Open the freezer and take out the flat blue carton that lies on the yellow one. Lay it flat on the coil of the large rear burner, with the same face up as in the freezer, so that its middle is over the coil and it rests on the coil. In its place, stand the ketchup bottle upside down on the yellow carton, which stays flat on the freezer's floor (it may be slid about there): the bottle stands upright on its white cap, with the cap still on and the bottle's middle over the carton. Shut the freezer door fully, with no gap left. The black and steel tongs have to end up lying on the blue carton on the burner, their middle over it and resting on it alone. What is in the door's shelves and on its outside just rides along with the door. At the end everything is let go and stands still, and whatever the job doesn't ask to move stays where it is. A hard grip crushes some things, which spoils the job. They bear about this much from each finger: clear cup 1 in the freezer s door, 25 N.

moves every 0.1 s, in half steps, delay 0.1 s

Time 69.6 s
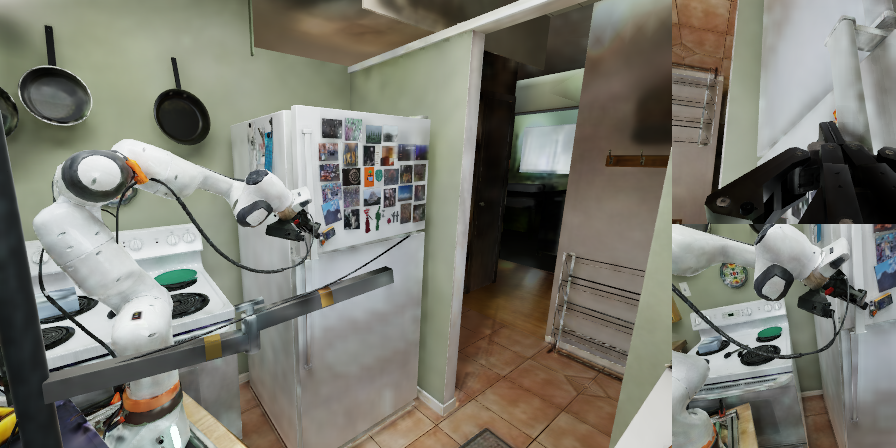C512 R484572531547565560421500561000e368514420

R429504553
R433504548
R439504540
R452502528
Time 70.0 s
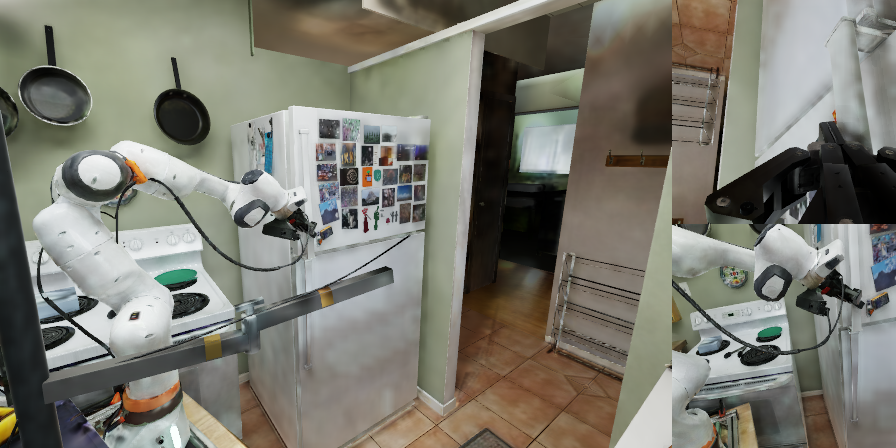C512 R480572535547565560421501562000e366514421

R473500511
R500500500500500500500
hold
hold
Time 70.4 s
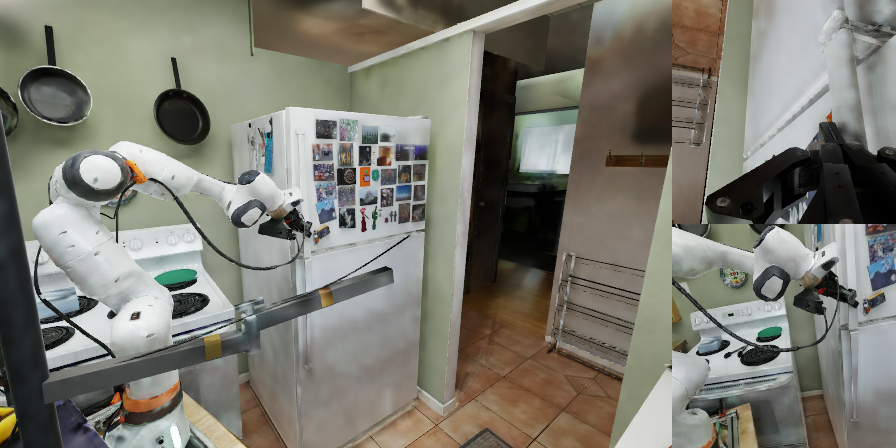C512 R476573538546565561420500560000e365515421

hold
R491492476
R485484451500502500500
R457470427497496501500
R429460405494492504500
R406464412488480501500
R394474424484472497500
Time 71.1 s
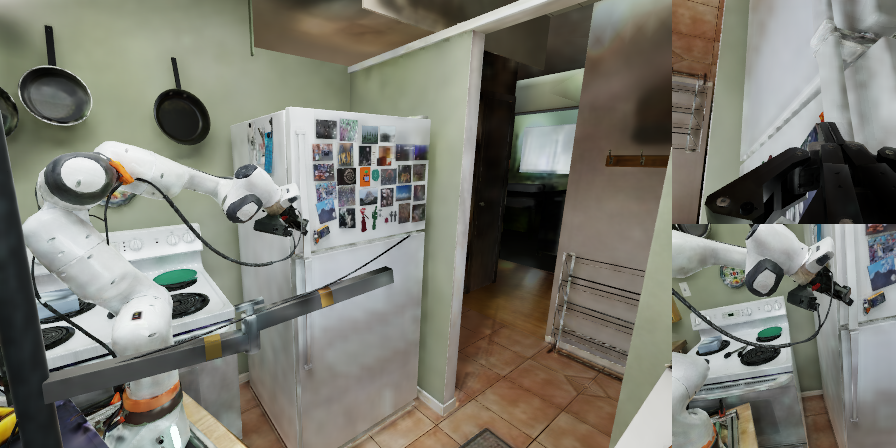C512 R471569533542567561418499558000e360517416

R385502466478458485514
R386530502474446479509
R385552533470436475514e511502457
R387562549466430473505
